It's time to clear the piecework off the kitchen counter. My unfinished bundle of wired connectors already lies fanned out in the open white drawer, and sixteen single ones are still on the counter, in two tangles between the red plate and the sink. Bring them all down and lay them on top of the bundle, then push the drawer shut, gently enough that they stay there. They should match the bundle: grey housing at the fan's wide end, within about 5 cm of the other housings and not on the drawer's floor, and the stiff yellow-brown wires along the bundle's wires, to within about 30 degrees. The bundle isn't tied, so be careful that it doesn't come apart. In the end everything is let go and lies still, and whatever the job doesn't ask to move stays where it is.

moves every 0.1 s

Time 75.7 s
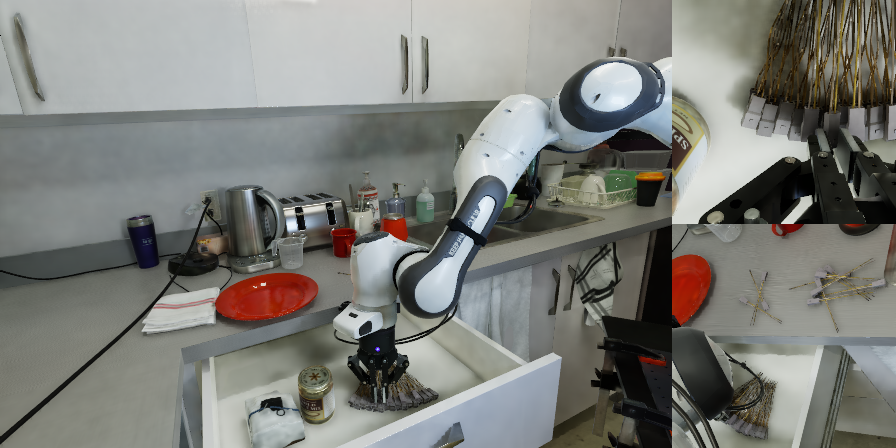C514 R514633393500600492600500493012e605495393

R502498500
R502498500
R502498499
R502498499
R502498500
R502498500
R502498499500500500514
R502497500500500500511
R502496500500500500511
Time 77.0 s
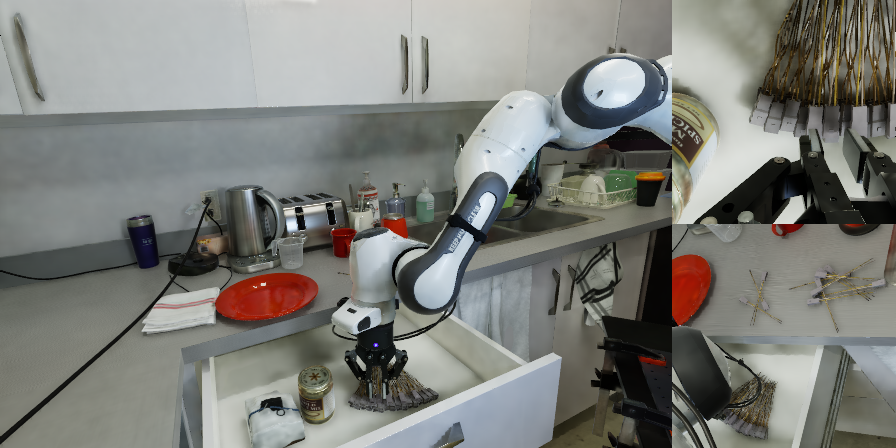C514 R512630394498600493600501492024e607493392

R506438497500520498500
R509419497500533496500
R512406497500542496500
R513403504500549496500
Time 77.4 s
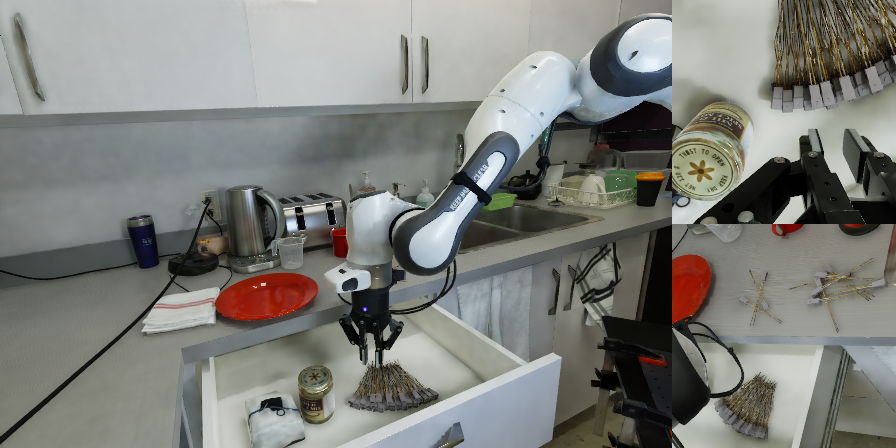C514 R510609395496600495592501460024e613482388

R514404511500553496500
R513417530500557496500
R511429547500559497500
R507452565500561498506
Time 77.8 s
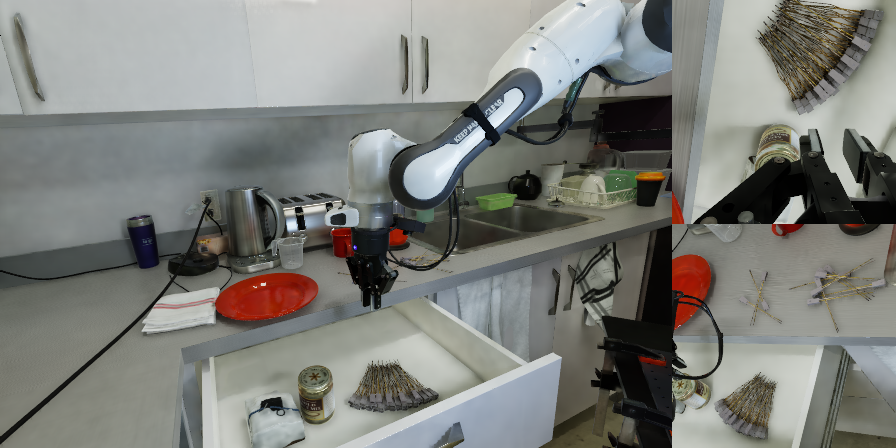C514 R512583406496600500555503416024e621470382

R502469576499563499506
R497487582498563499507
R493498584497563500500
R487505584496561501505
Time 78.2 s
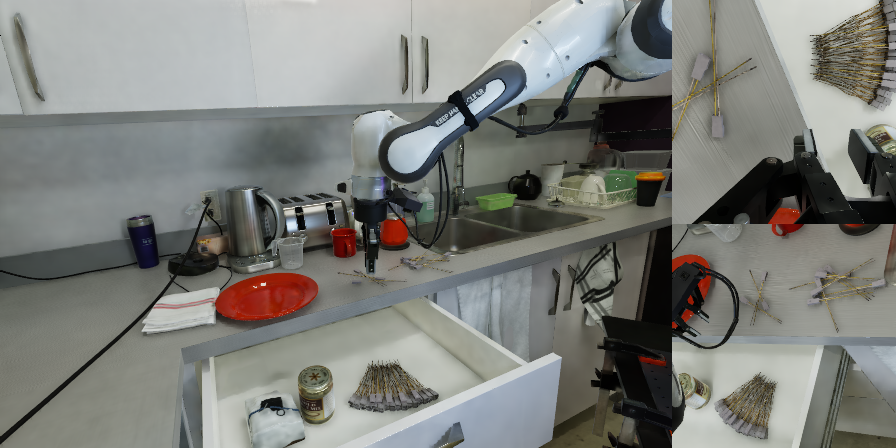C514 R515575433495600505492505400032e622471385

R483509584496560502500
R481513584496558503500
R480516585496555503500
R480524578496551503500
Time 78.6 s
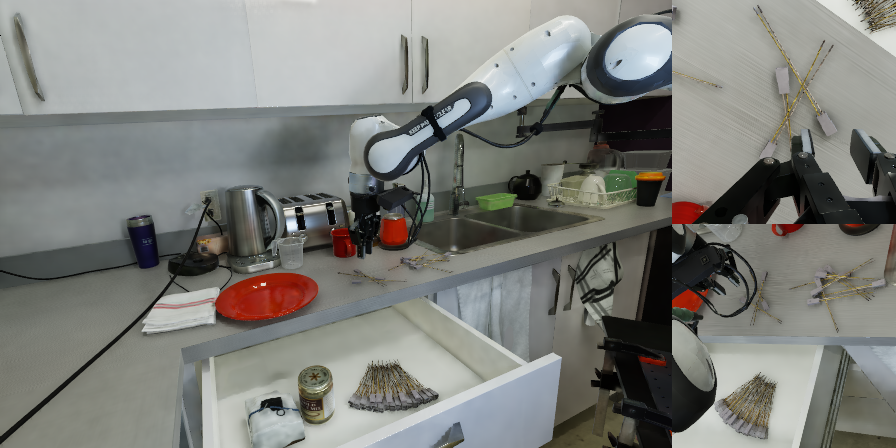C514 R513576459495600508437503422034e616481392

R480531571497548503500
R481540553497535503500
R483545538497523502500
R485541521496512501500
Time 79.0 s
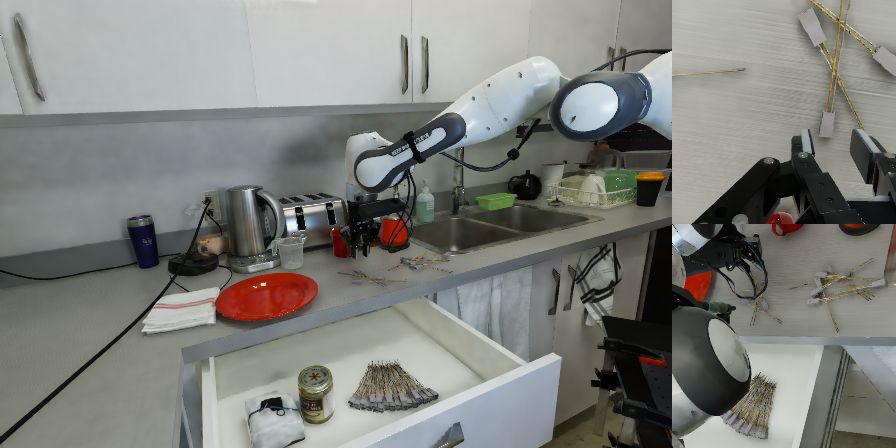C514 R511585476495599510414501449034e610494399

R488534510496506501500
R490521504496503500500
R492511500497501500500
R494506499497501500500
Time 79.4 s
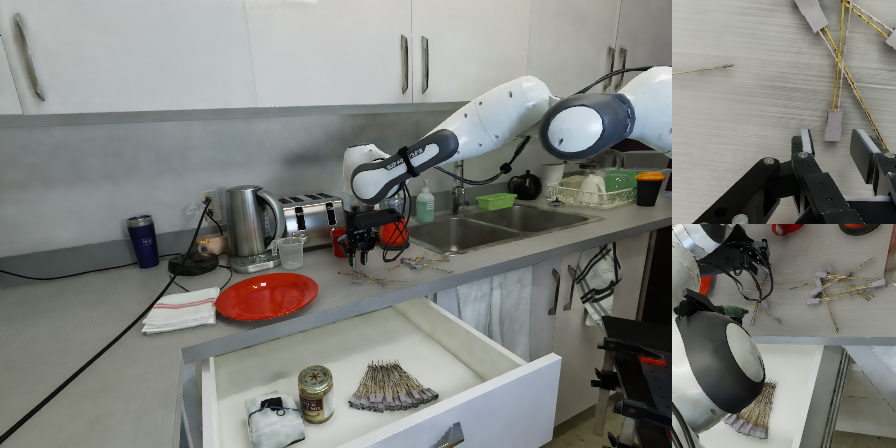C514 R509590479495599510412500452034e608501401

R495504498497500500500
R497505497497500500500
R497506497496500500500
R497506498
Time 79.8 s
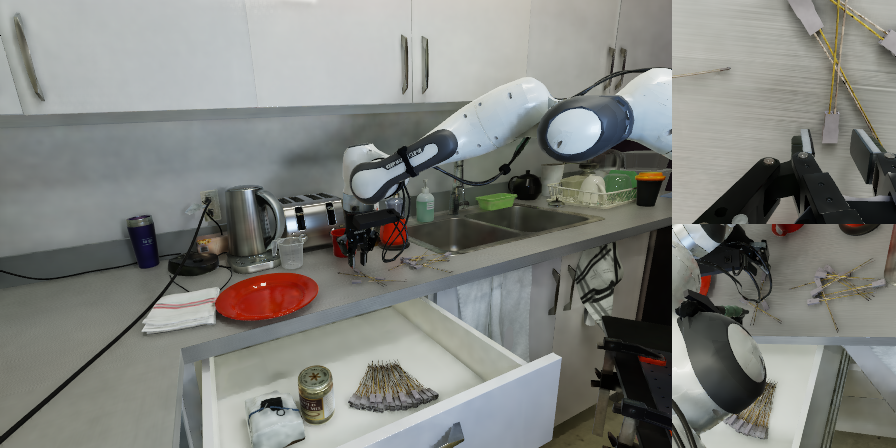C514 R509591478495600508412499453034e607502401

R497503500
R497501502
R499499502
R500498501
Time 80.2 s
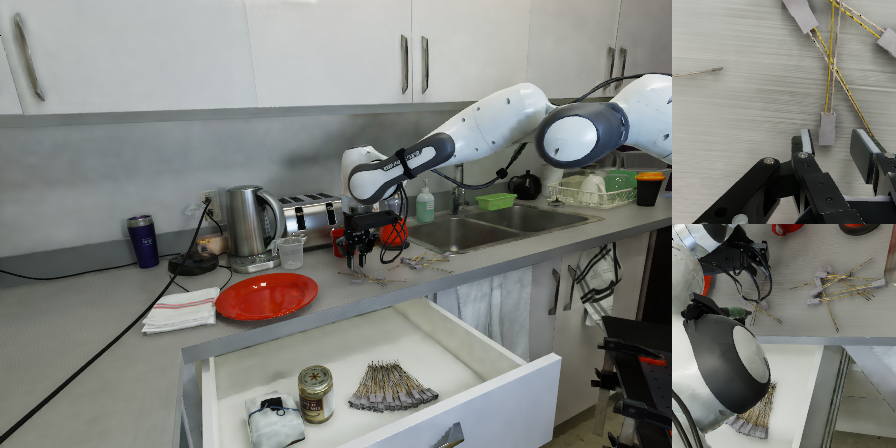C514 R508592478495600507412498453034e607504402

hold
hold
hold
hold
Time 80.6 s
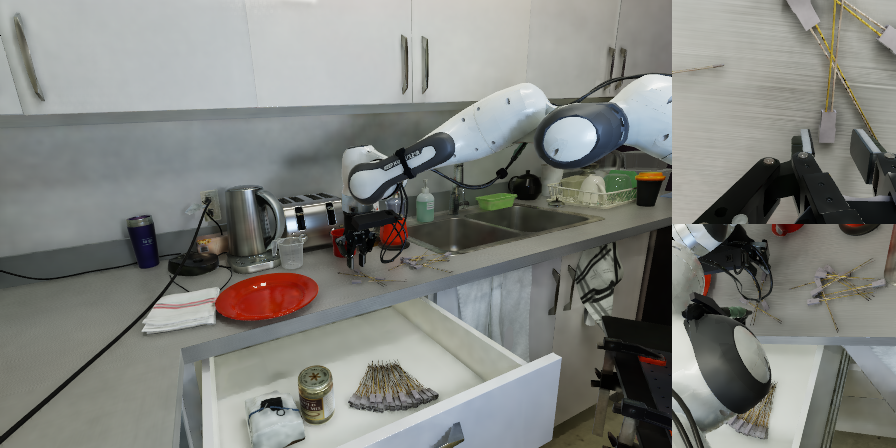C514 R508592478494600507412498453034e607504402

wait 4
R502505498
R502511497
R502512497
R501512498
R498509499
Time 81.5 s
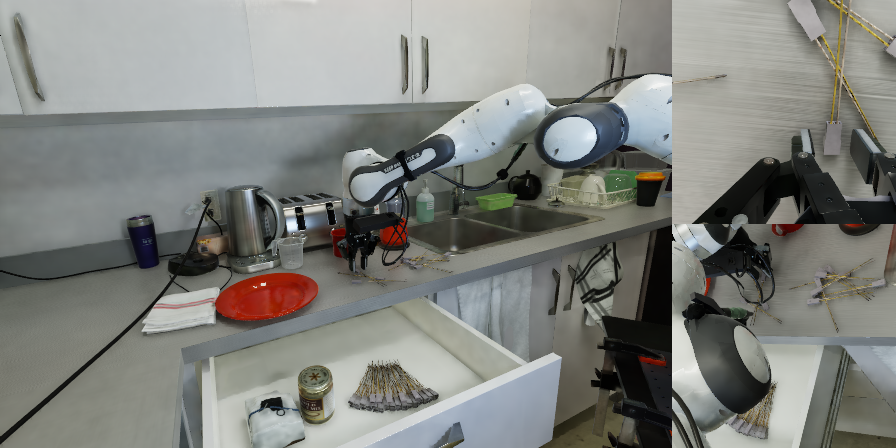C514 R510594477496600506412499453034e607504402

R497506501
R496504501
R496504502
R496504502502500502489
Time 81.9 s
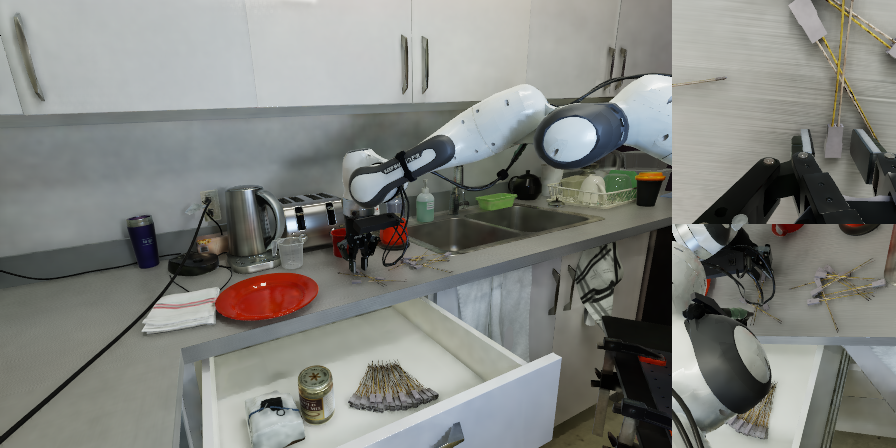C514 R510594477496600506412499453033e607505402

R496504502502500502489
R496503501501500501476
R498502500501500500484
R498500500501500500477
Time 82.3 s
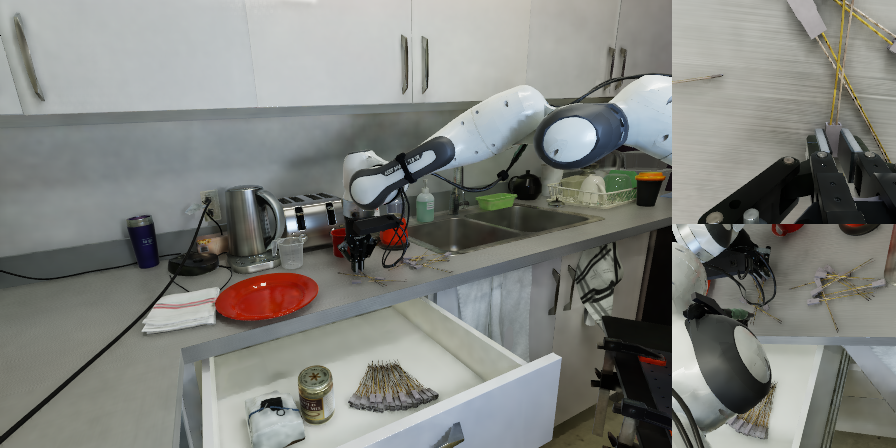C514 R509595478495600506412498452012e607505402

R498500500501500500486
R498497501501500500489
R499493501500500500489
R500483501500500500489
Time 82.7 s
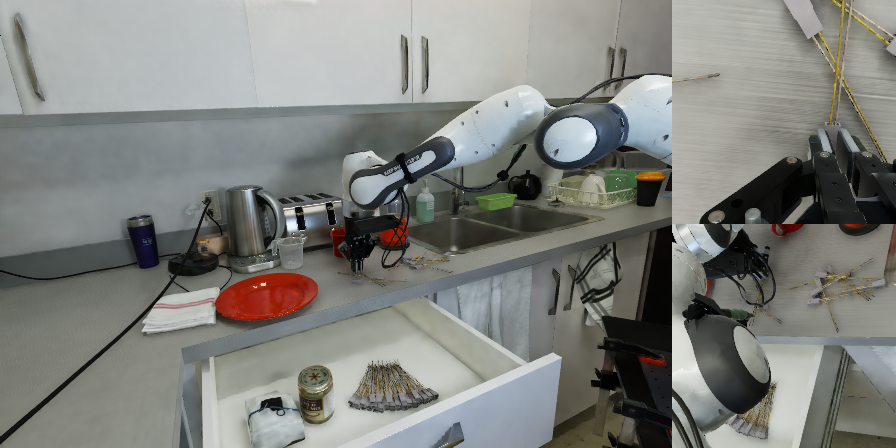C514 R509595477494600507412498452011e607504402

R500473501
R500461501
R502453499
R505457498
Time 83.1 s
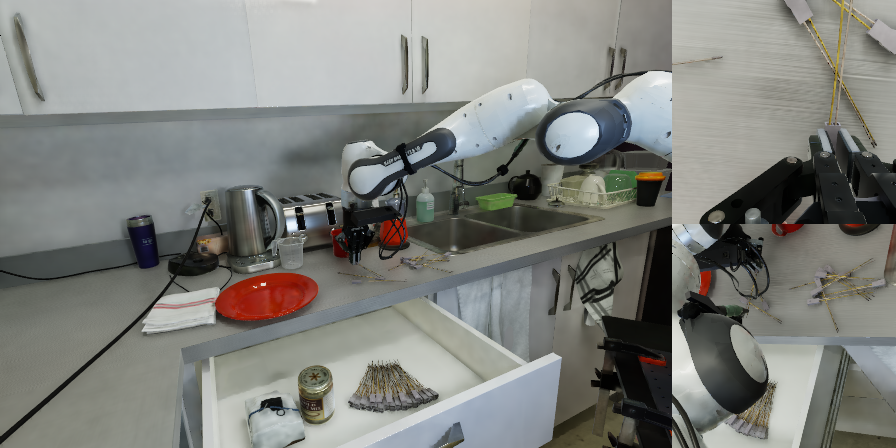C514 R507587478493599508412497452011e607503401

R506465497
R506478497
R506488497
R506493497
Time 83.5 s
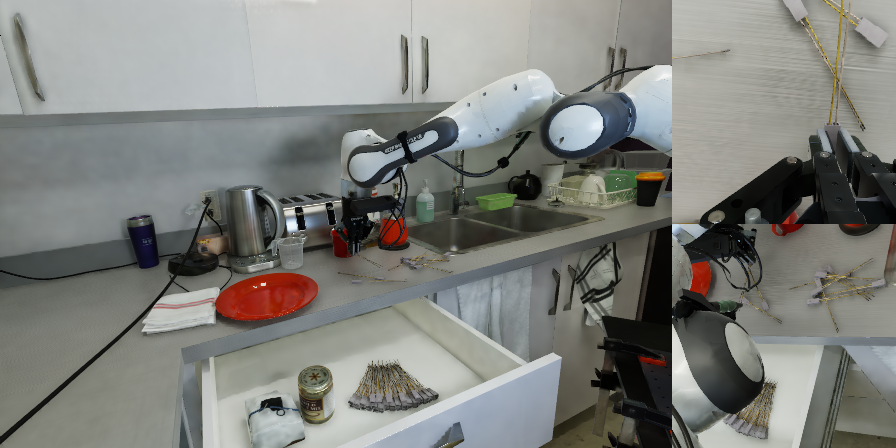C514 R507581478493599508412497452011e608500401

R506494497
R505494498
R505494498
R504494498
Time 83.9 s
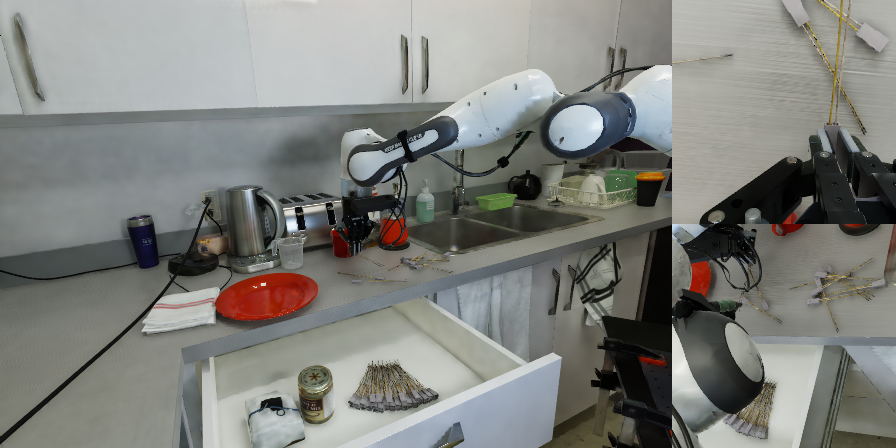C514 R508581478494600507412498452011e608500401

R503495500
R502497500
R502499501
hold
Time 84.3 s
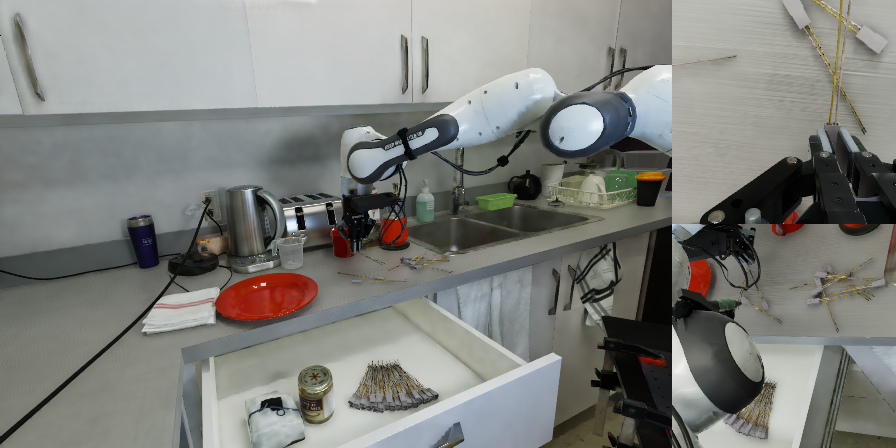C514 R508580478494600506412498453011e608500401

hold
hold
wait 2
R502500494501485498490
R503500487500470497490
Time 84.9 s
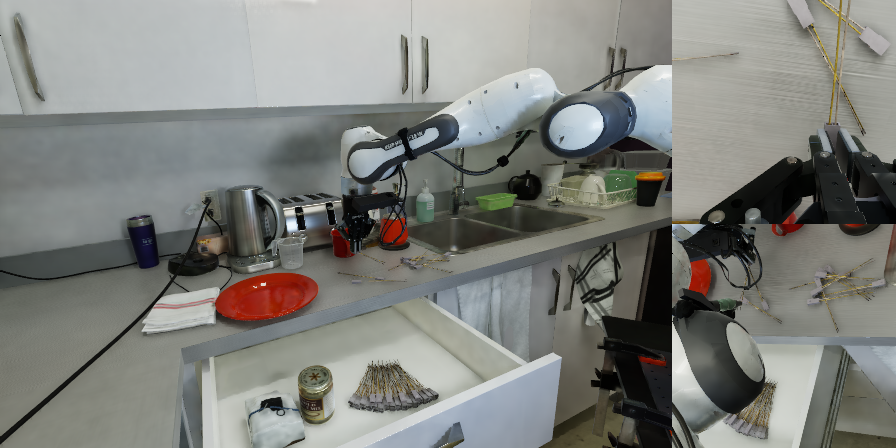C514 R508580477495600506416499446011e608500401

R508500472500456496490
R513500458499448496490
R519499442499441496490
R523498431499436497490
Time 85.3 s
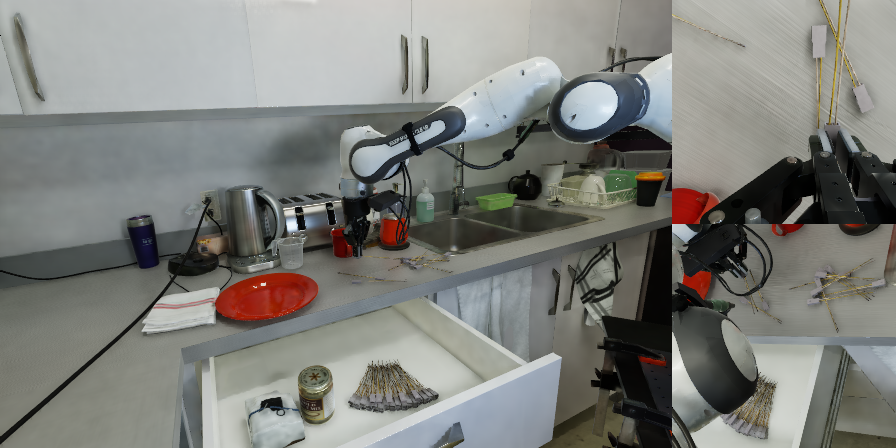C514 R510580466497600502455500411011e611493399

R527499424499433498490
R530499421498430499490
R533500422498429500490
R534501424498429501490
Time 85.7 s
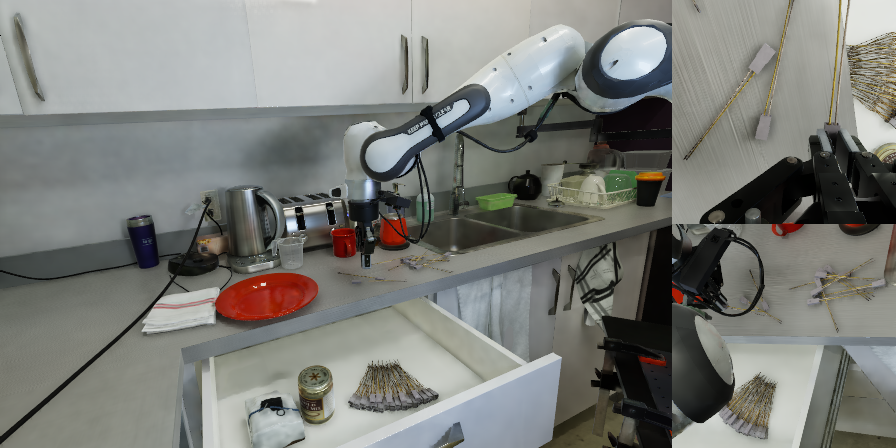C514 R514579443499600496526496404011e618480394

R534502425498430503490
R533503426498430504490
R532504428498432505490
R531505429498435506490
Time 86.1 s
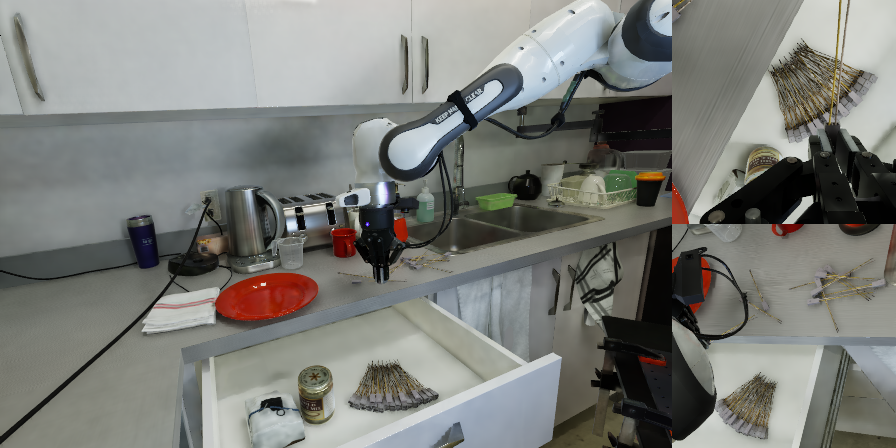C514 R521579419502600490584493446011e625470389

R530513432498439507490
R529520434498443507490
R525538447498456506490
R520553459499468506490
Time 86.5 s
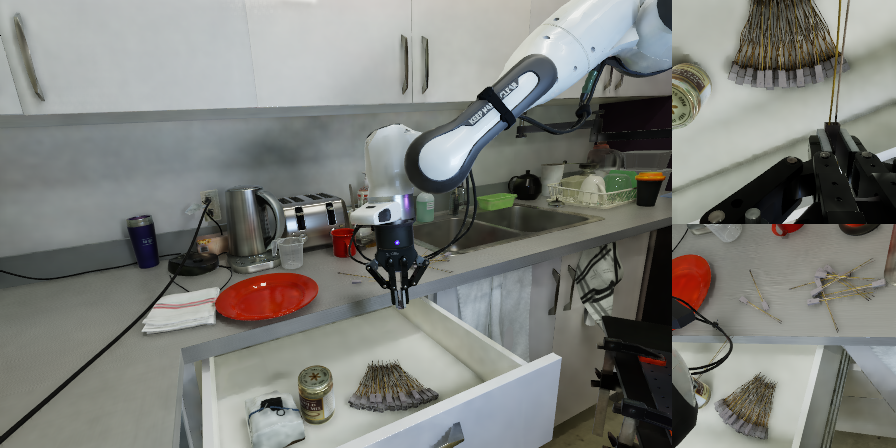C514 R528585398504599488600496500011e629466386

R513567479500482505490
R507576493500491504490
R500580500499497503490
R496582503
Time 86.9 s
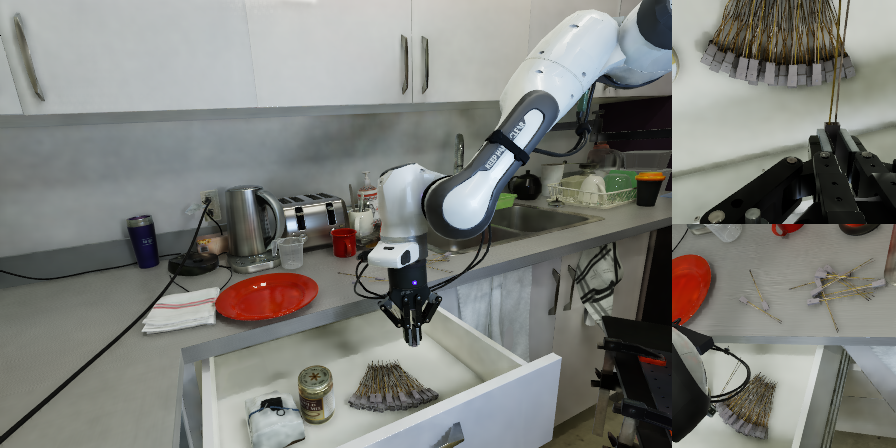C514 R532604394504599489599498513011e625471389

R493576504499501503490
R492569503500502502490
R490556503500503502490
R488547503501504502490
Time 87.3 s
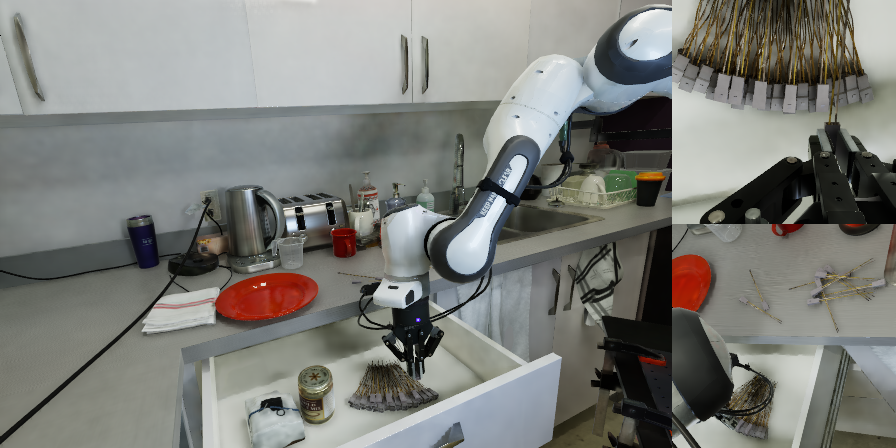C514 R533623394504599487599498515011e618480395

R487535504501504502490
R488527504501504502490
R489522504501504502490
R491519504501504502490
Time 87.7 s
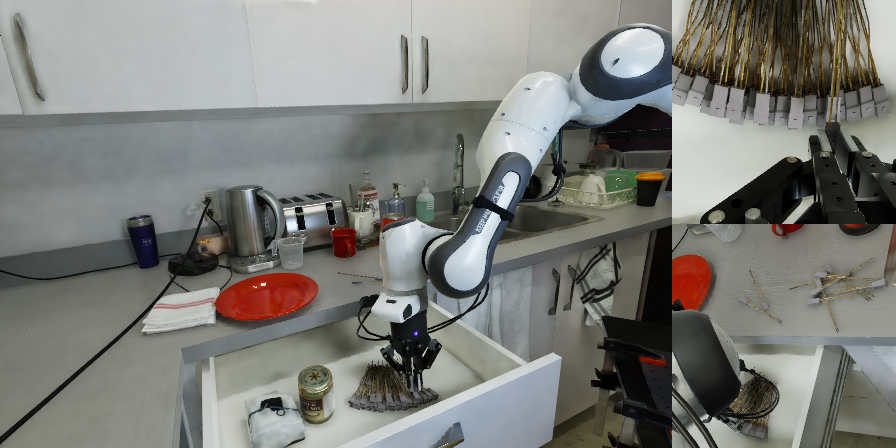C514 R532629394504599487599498514011e615484396

R492517504501504502490
R492516504502504502490
R492514504502503502490
R492512504502503502490
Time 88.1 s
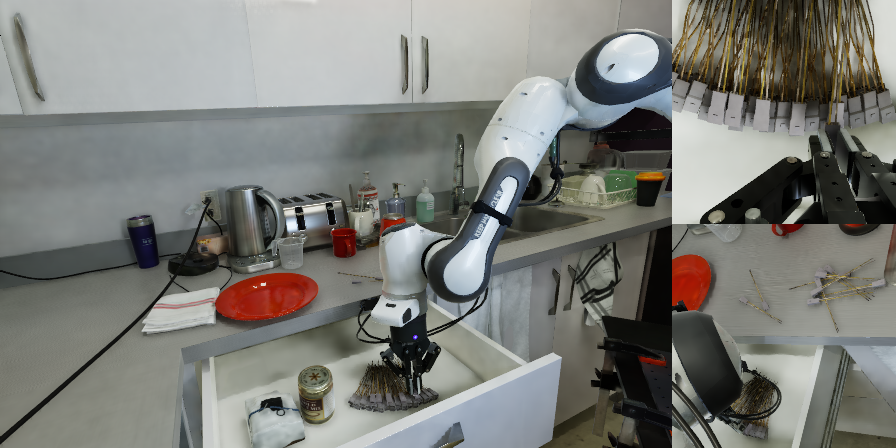C514 R532631395504599487599498514011e614486397

R493510503501503502490
R493509503501504502490
R493509504501504502490
R495509503501503502490
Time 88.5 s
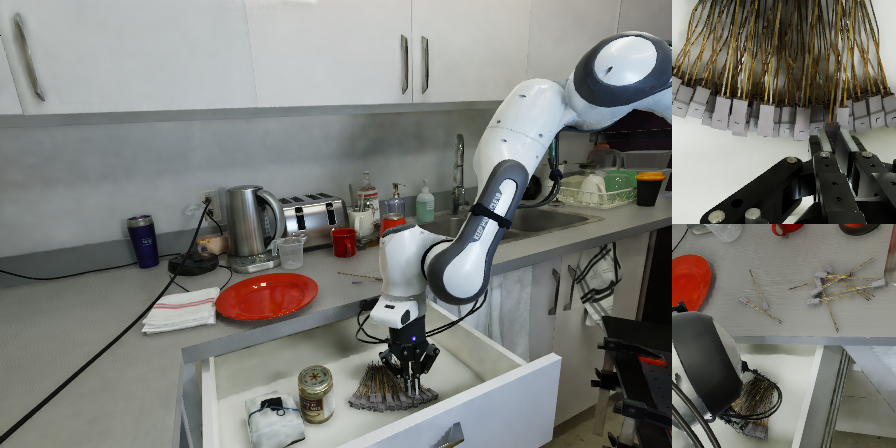C514 R531632395503599488599499513011e614487397

R496507501
R498503500
hold
R500498501
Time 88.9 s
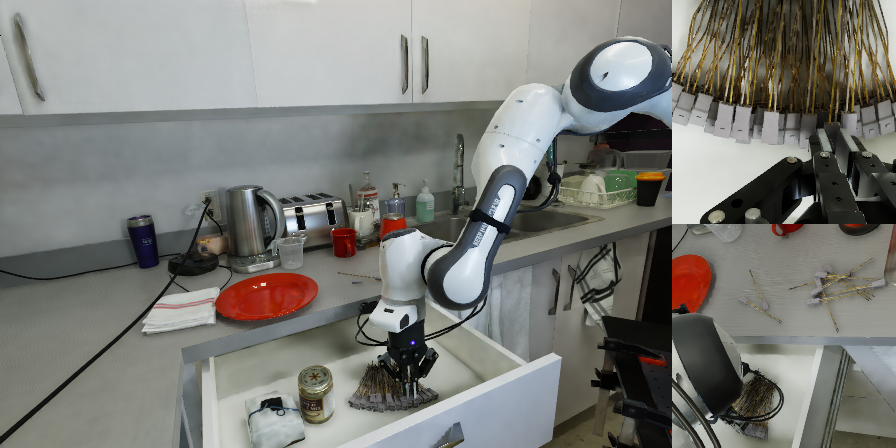C514 R530634395502599488599500511011e612488397

R500498501
R501498501
R502498500
R502499500
R502499500
R502499500
R502499500
R502499500
R502498500500500500514
